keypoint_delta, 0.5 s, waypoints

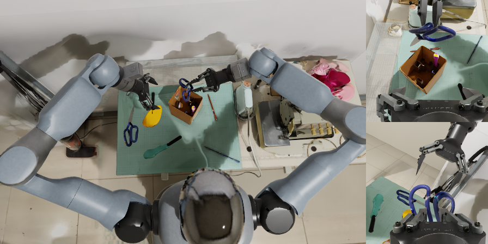R 12 954 433, -86 51 -8, -31 -39 87, 22. L -109 983 408, 49 87 6, 12 0 -99, 103. Camera 1267, -1 96 29, 100 1 0

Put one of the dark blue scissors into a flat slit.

R469540527458419553487452520 L500500500500500500501500500
